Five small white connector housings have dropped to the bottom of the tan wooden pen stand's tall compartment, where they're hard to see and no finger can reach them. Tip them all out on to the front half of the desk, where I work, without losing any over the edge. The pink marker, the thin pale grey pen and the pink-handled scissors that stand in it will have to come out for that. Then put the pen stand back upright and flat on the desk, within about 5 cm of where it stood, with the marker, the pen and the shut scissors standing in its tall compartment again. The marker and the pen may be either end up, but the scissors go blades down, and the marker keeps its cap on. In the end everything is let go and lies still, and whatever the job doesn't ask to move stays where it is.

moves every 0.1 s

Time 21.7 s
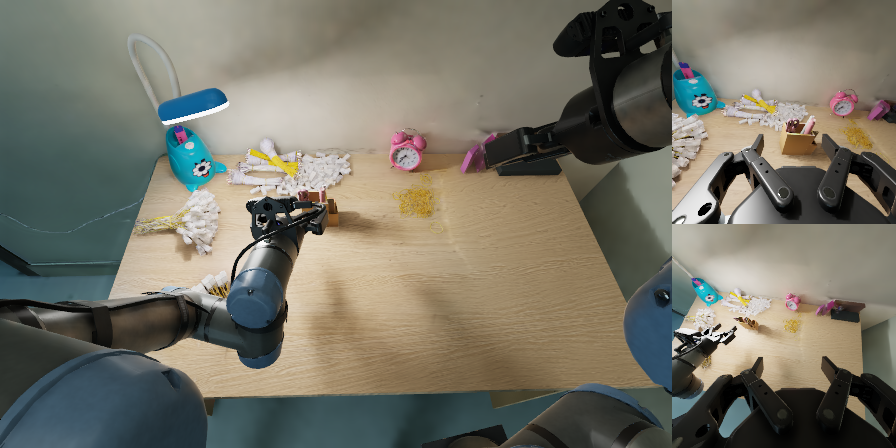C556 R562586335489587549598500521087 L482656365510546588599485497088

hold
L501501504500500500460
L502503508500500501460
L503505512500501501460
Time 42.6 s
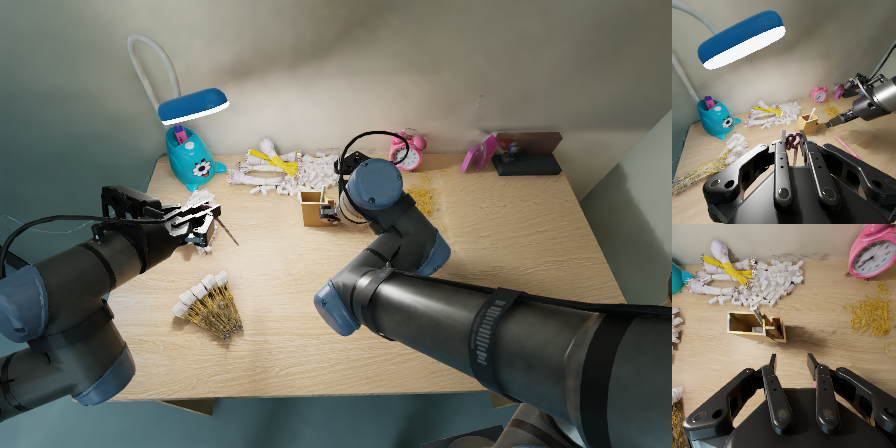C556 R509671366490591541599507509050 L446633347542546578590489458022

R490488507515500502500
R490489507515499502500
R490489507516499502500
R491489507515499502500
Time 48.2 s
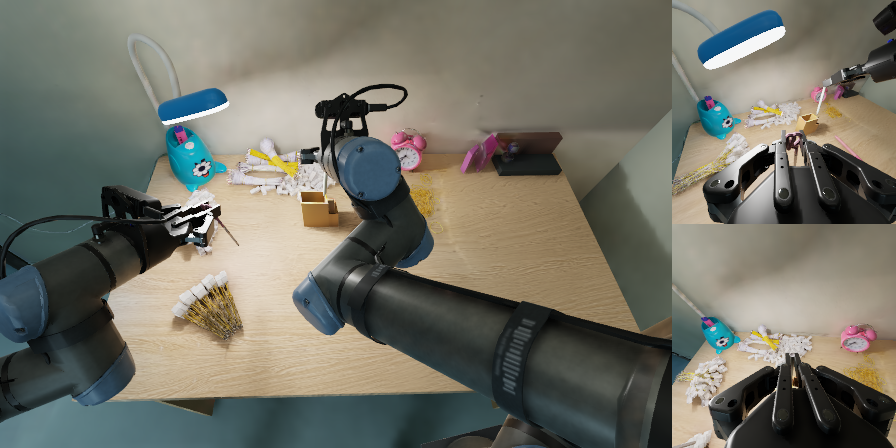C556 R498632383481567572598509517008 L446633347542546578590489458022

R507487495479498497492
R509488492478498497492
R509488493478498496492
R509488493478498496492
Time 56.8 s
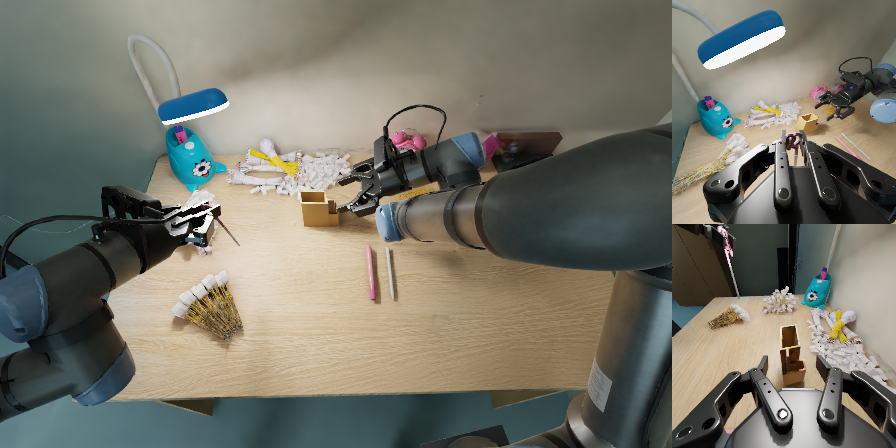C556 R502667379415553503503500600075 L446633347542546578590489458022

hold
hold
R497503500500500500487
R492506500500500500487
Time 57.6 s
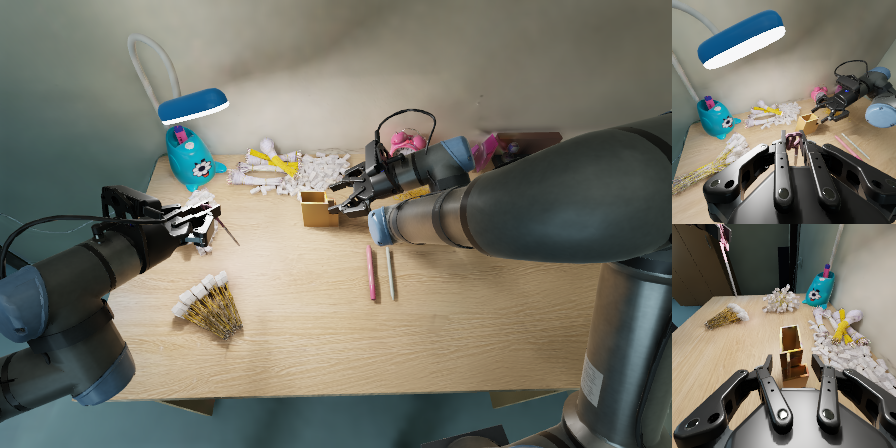C556 R498670379415553502503500600062 L446633347542546578590489458022

R486508501
R487508500
R487508500500499500500
R487507500
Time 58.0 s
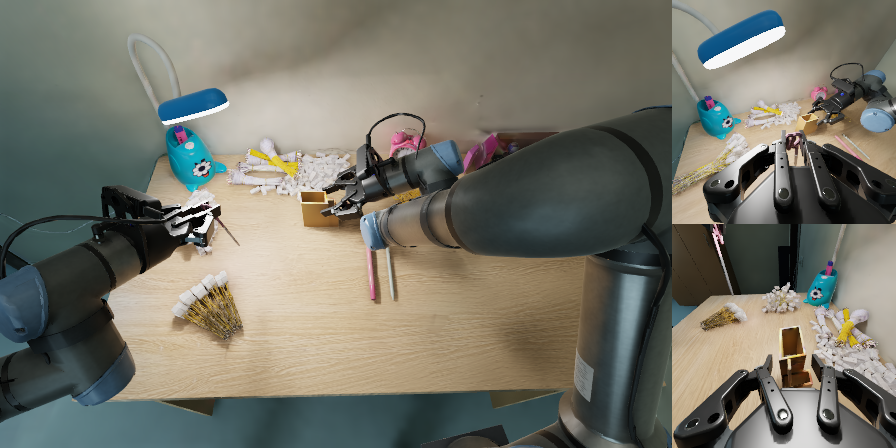C556 R493673379415553501502501600062 L446633347542546578590489458022

R489506501
R491505500
R495503501
R496501500
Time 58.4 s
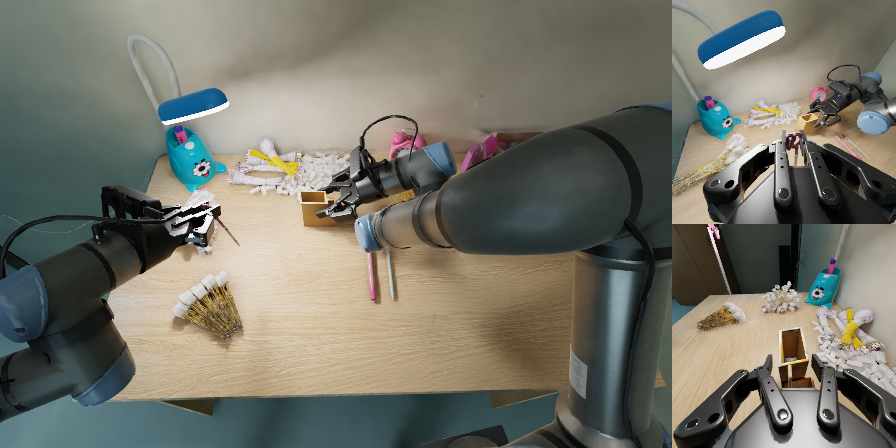C556 R491674379415553501502501600062 L446633347542546578590489458022

R498500501501499500460
R499500500501499500460
R499501500500499500460
R499501499500500500460
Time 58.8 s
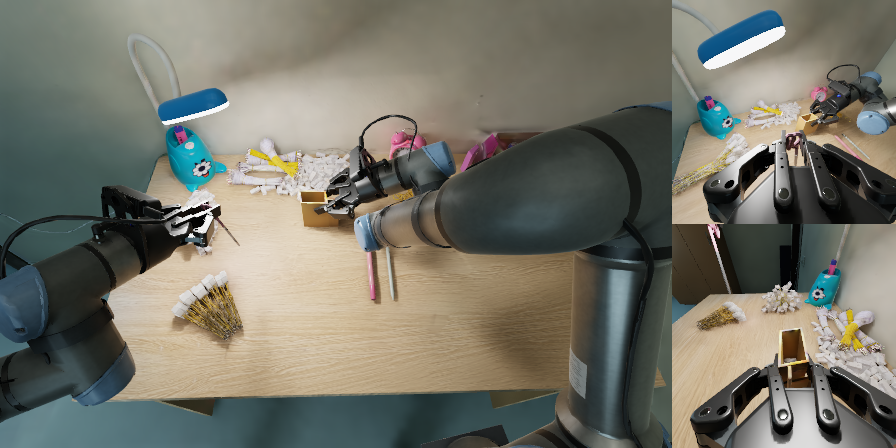C556 R490674379415553501501500600039 L446633347542546578590489458022

R499501500500500500461
R500501500500500500461
R500495500500500500461
R500489500
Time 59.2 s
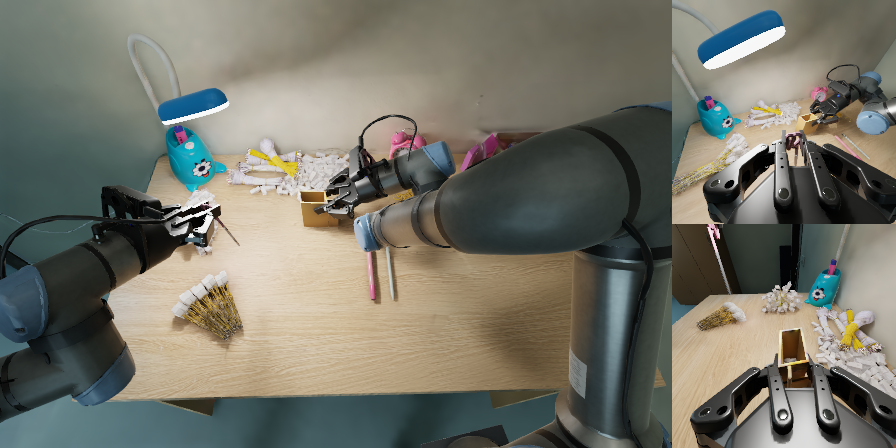C556 R490674379415553501501500600039 L446633347542546578590489458022

R500484500
R500482500
R501482500500500492490
R501482500500500484490
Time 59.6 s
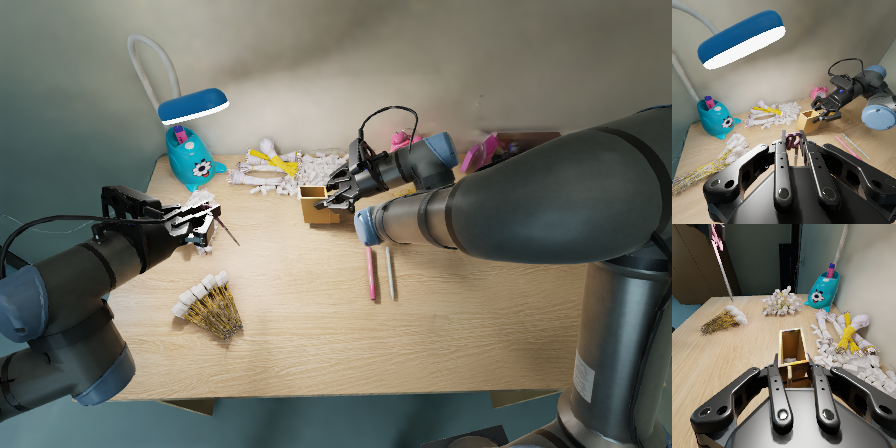C556 R490670379416555501502501600039 L446633347542546578590489458022

R500482500500499478490
R500483501500499479490
R500488501500499487490
R500493501501500495490
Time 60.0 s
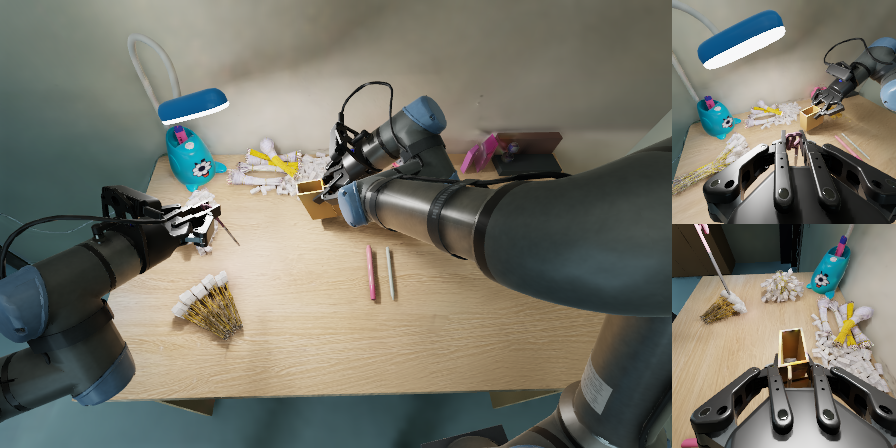C556 R491664379433574500501501600039 L446633347542546578590489458022

R500498500
R500498500
hold
R500498500
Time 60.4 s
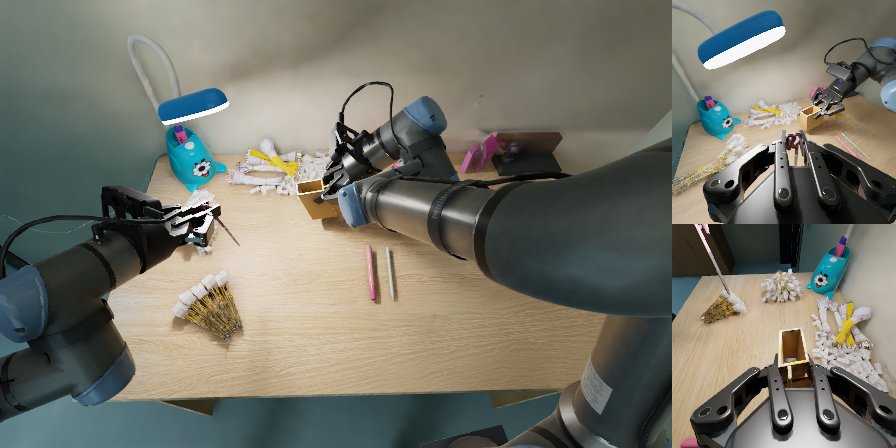C556 R491664379433574500501500600039 L446633347542546578590489458022

R500498500
hold
hold
hold
R503499498499502499490
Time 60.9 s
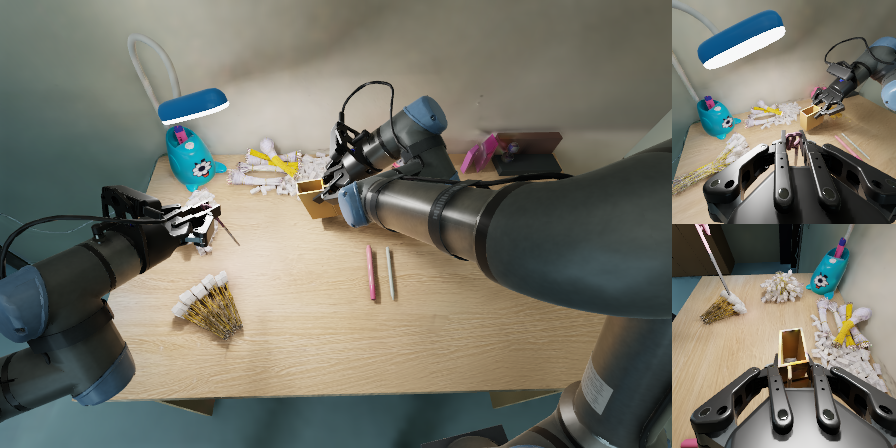C556 R491664379433574501501500600039 L446633347542546578590489458022

R514497491495506496490
R530494480491512491490
R548492467486518487490
R563492455484524483490
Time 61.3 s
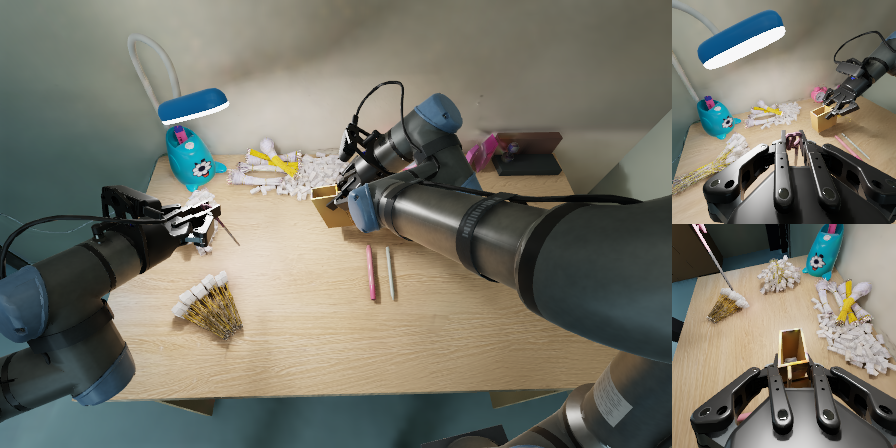C556 R503661371442582501518511598039 L446633347542546578590489458022

R575493443482529481490
R584496432482532479490
R591500424483534478490
R594505419484534476490
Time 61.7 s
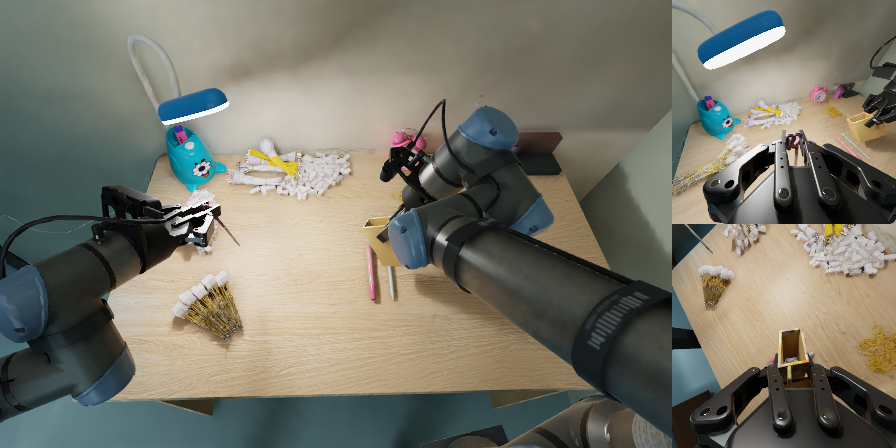C556 R533660346467594500558520579039 L446633347542546578590489458022

R593509418487533476490
R587512421489531478490
R578514427492528480490
R565513438494523483490
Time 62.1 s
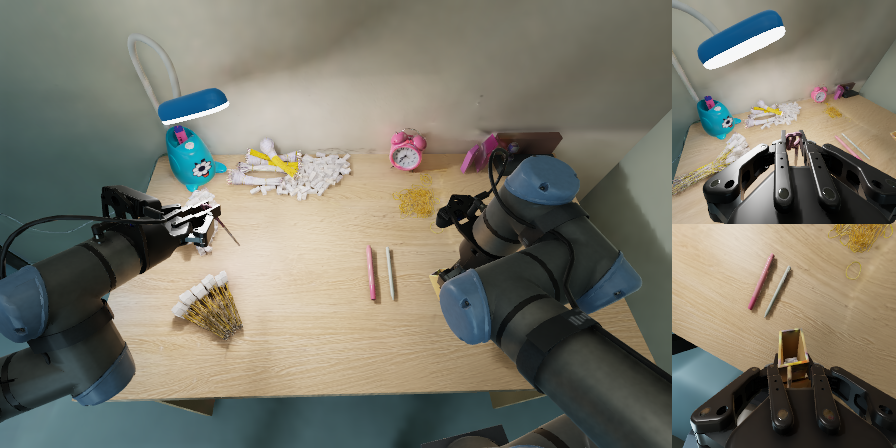C556 R564665319493600496587508549039 L446633347542546578590489458022

R549511453496517486490
R530507471498511491490
R513504487499505496490
R504501497
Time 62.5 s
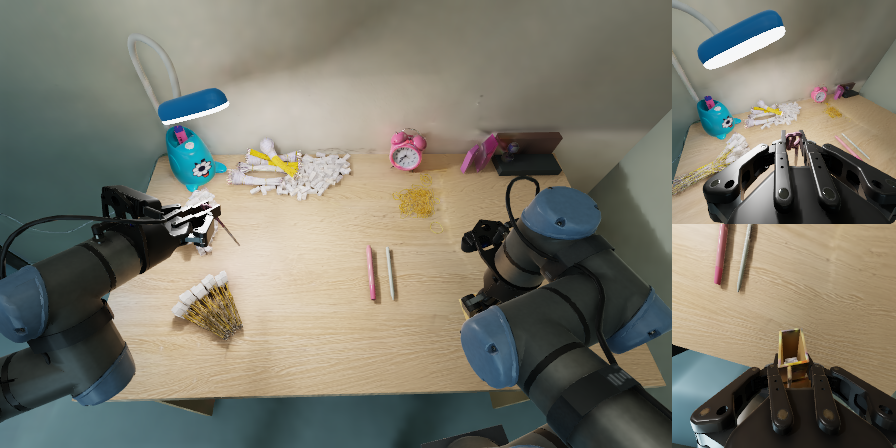C556 R574667309502600494593500537039 L446633347542546578590489458022

hold
hold
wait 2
R500505499492500497490
R500510499484500494490
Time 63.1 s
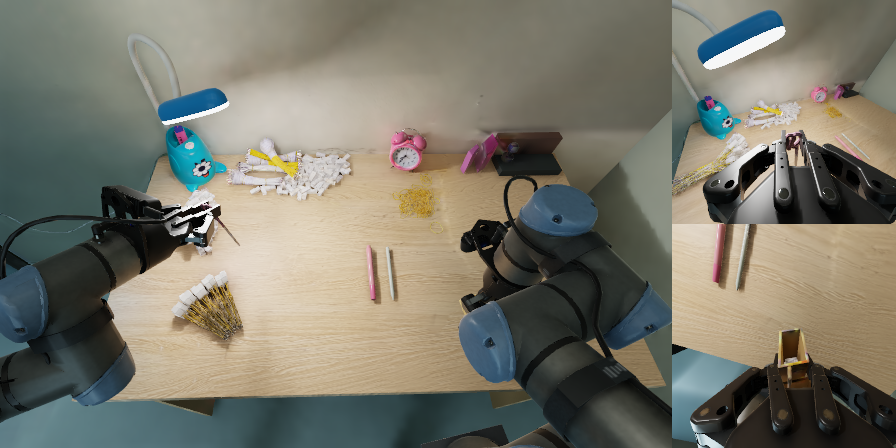C556 R575668309504599488593500537039 L446633347542546578590489458022

R501512498482500493490
R500510499486500494490
R501508498490500496490
R500508499489500496490
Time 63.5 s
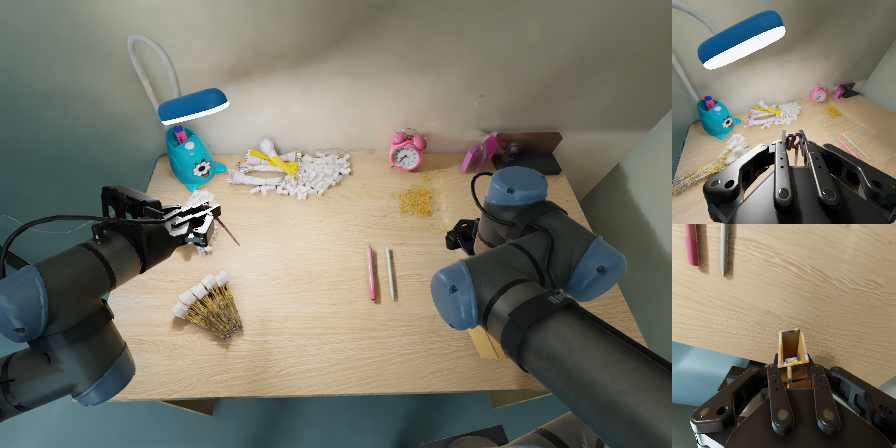C556 R575671308511596472593500537039 L446633347542546578590489458022

R501508499489500496490
R500508499489500495490
R500508499490500496490
R500509499489500496490
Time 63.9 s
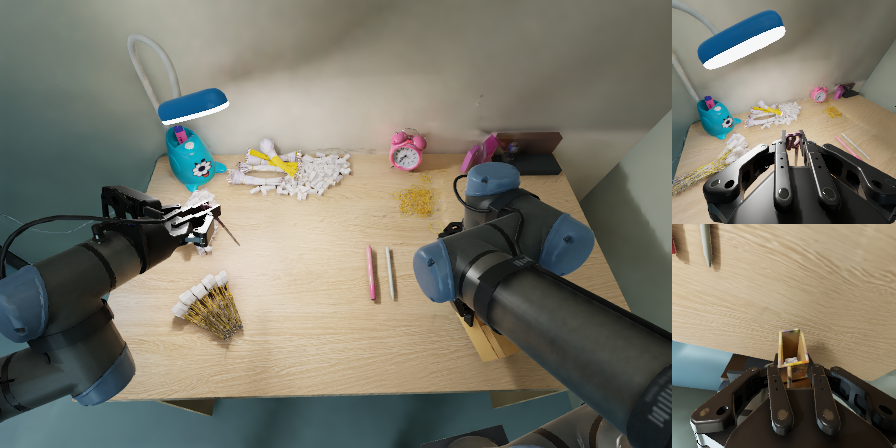C556 R575674308517590459593500537039 L446633347542546578590489458022

R500508499485500494490
R501507498481500492490
R501505498480500492490
R501504498480500493490
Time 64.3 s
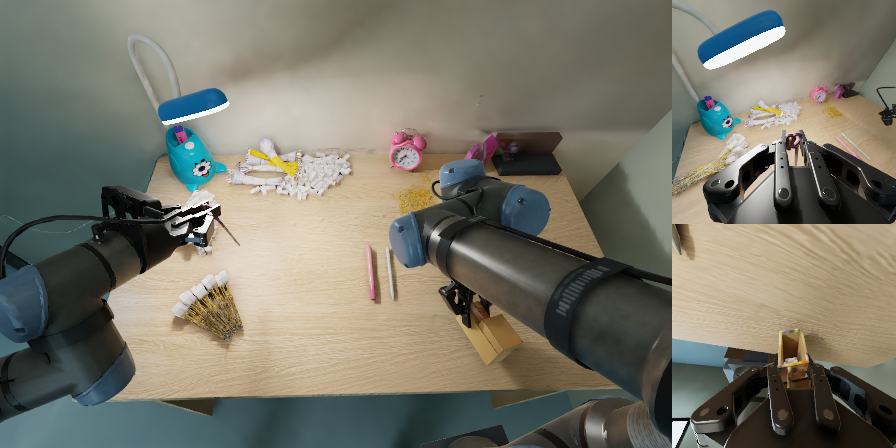C556 R575677307524576440593500537039 L446633347542546578590489458022

R501502499481500493490
R500500499481500493490
R500499499482500493490
R500498499482500493490
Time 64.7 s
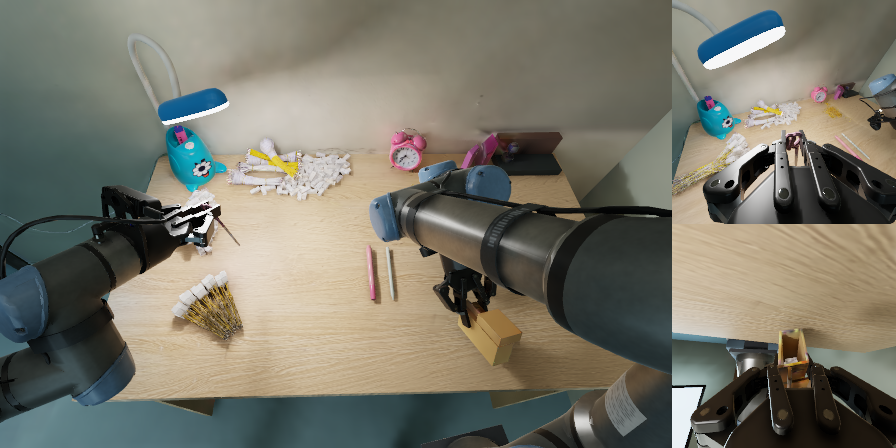C556 R575677307530558424593500537039 L446633347542546578590489458022

R500498499482500493490
R501498499482500493490
R500498499482500493490
R500498499482500493490
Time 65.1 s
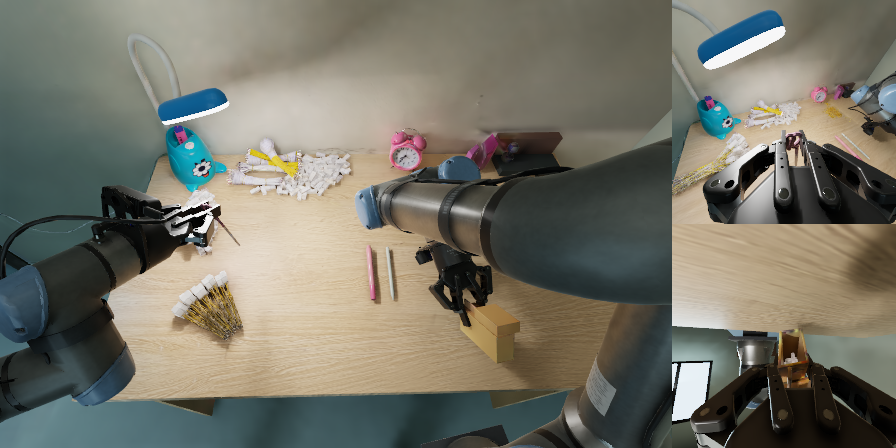C556 R575676307534537414593500537039 L446633347542546578590489458022

R500493499485500494490
R500489499489500496490
R500486499492500497490
R500487499492500497490
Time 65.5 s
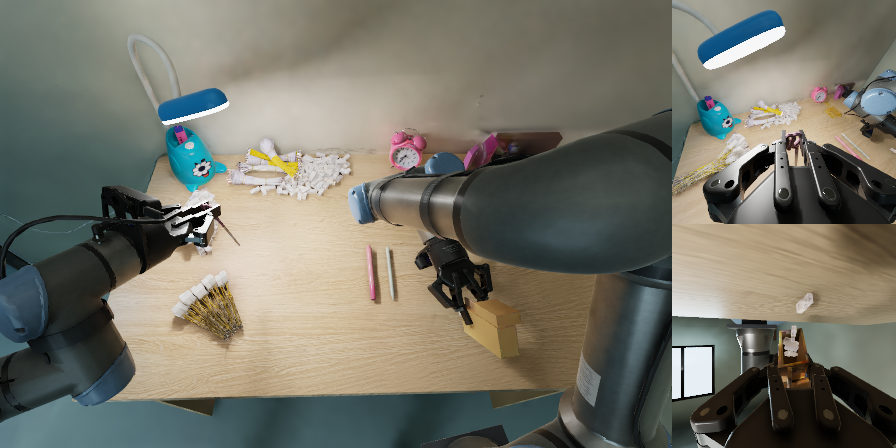C556 R575672307536522409593500537039 L446633347542546578590489458022

R500486500492500497490
R500486500492499497490
R500486500492499497490
R500486499492500497490
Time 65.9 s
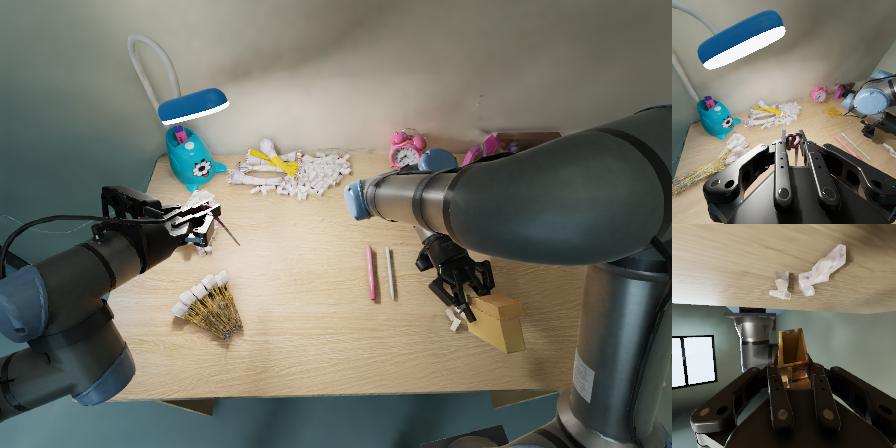C556 R575667307537512408593500537039 L446633347542546578590489458022

R500491500495500498490
R500496500
hold
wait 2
R500500500507500503490
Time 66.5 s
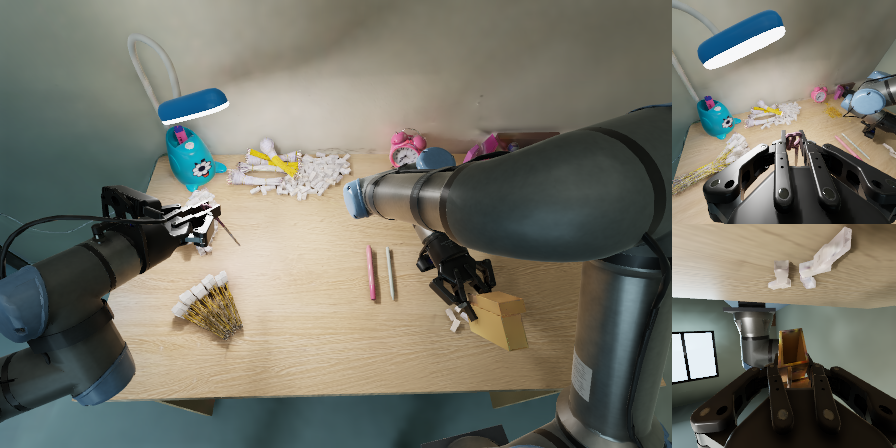C556 R575666307537510408593500537039 L446633347542546578590489458022

R500499500515500506490
R500499500521500508490
R500498500521500508490
R500499500521500508490
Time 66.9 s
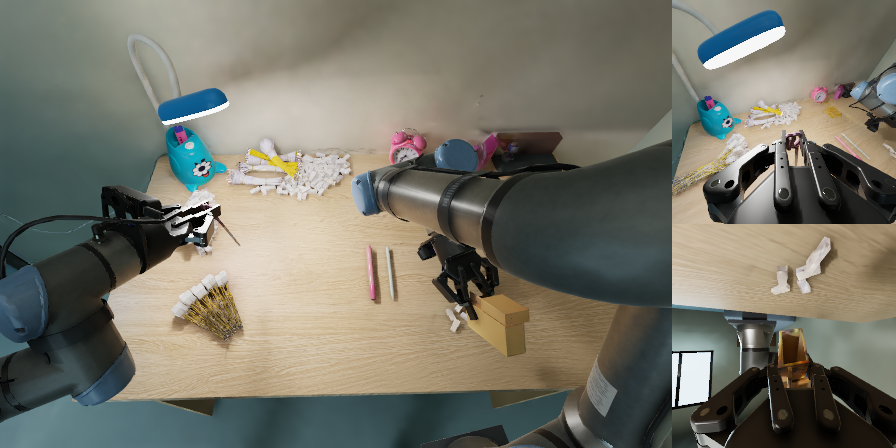C556 R575666307535534413593500537039 L446633347542546578590489458022

R500498500521500508490
R500499500521500508490
R500498500521500508490
R500499501522500508490
